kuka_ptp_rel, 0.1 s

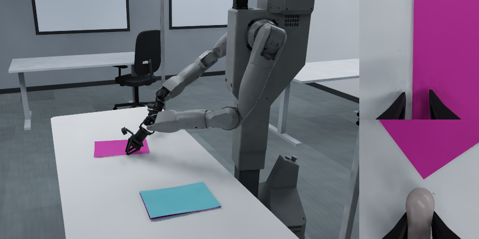R joints -27 -54 60 88 -35 -17 26, 553 -208 64, 35 59 -73, 86 -51 0, 26. L joints 21 6 -33 -65 45 32 -38, 699 63 18, 64 6 -77, 10 -100 0, 27. Torso joints -200. Base. Camera 622 1898 869, -11 -93 -34, -99 11 0

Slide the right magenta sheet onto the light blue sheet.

R: GRIP(18.3)
L: PTP_REL {A1 -0.13, A2 0.00, A3 -0.04, A4 0.02, A5 -0.09, A6 -0.22, A7 0.05}
L: GRIP(27.9)
